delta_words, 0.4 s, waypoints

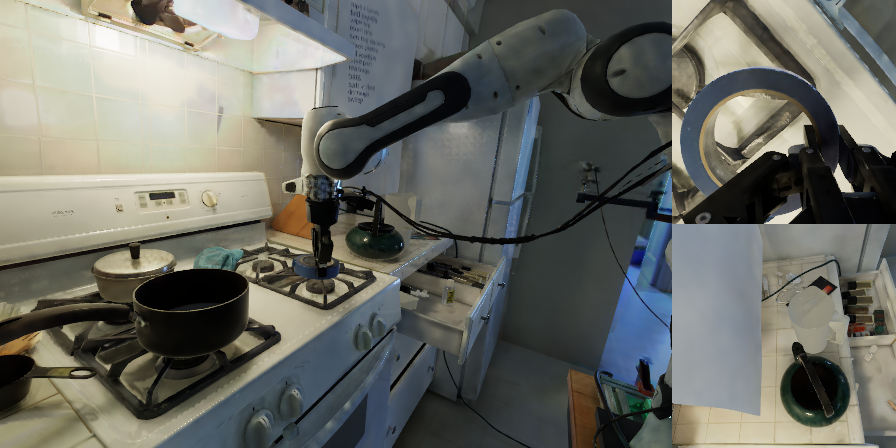R -13 263 699, 6 100 3, 23 2 -97, 18. Camera 544, 2 22 98, 100 -8 0

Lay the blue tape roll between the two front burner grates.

R left 47 down 7 near 82 tipnear 1 ccw 8 tipright 2 close 18
